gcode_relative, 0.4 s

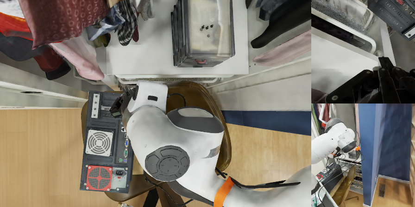R 407 360 61, 29 36 -89, -82 57 -4, 6. Camera 372 317 731, 5 -7 -100, 37 -93 8

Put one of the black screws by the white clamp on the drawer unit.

G91 G1 X58.3 Y-39.4 Z55.0 A-1.8 B0.4 C-14.6 S0.4
